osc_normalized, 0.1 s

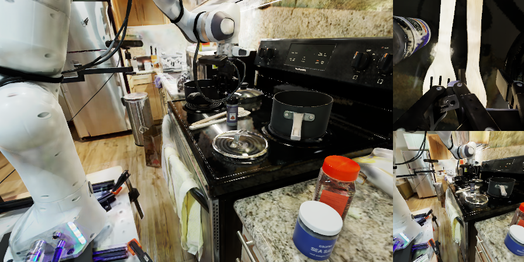R 611 195 64, -7 -1 -100, -17 99 0, 42. Camera 149 -483 307, 38 82 -44, 89 -45 -6

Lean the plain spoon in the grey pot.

[-0.001, -0.001, -0.010, 0.000, 0.000, 0.000, 0.05]
